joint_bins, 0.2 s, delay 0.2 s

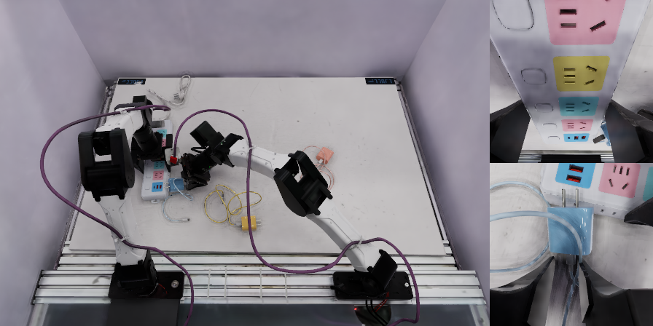R joints 50 152 127 -29 -44 -41, 313 225 21, -25 77 -58, 96 29 -3, 25. L joints 5 122 89 -56 1 1, 368 332 23, 1 -2 -100, 7 -100 2, 80. Camera -179 11 962, 52 3 -86, 1 -100 -3

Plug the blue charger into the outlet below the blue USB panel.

138 100 74 170 151 159 39 129 129 129 125 129 129 192
